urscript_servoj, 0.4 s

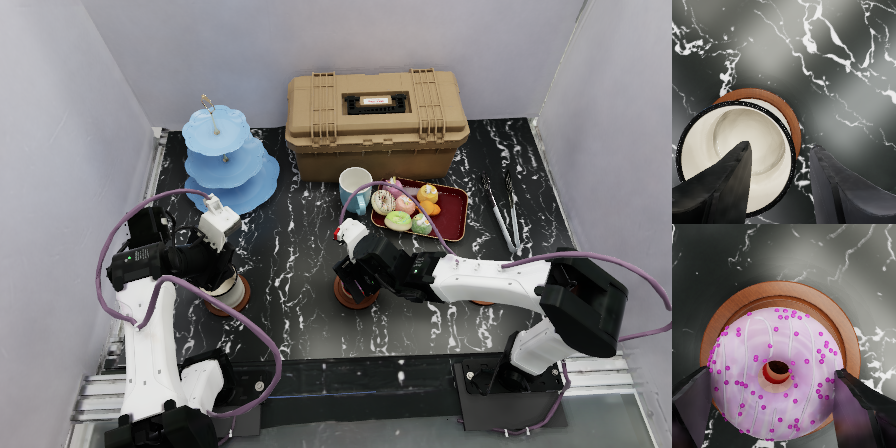R joints 60 89 48 -6 10 11, 217 8 75, 50 49 -71, 70 -71 0, 60. L joints 16 55 54 -63 38 51, 206 275 184, 50 -49 -71, -70 -71 0, 32. Camera -163 50 934, 52 0 -86, -4 -100 -2
servoj([1.0440, 1.5461, 0.8291, -0.0963, 0.1715, 0.1922]) # right
rq_move(85) # right
servoj([0.2759, 0.9544, 0.9366, -1.1024, 0.6596, 0.8876]) # left
rq_move(166) # left

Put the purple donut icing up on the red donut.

servoj([1.0440, 1.5461, 0.8261, -0.0944, 0.1795, 0.1943]) # right
rq_move(126) # right
servoj([0.2787, 0.9545, 0.9362, -1.0999, 0.6648, 0.8920]) # left
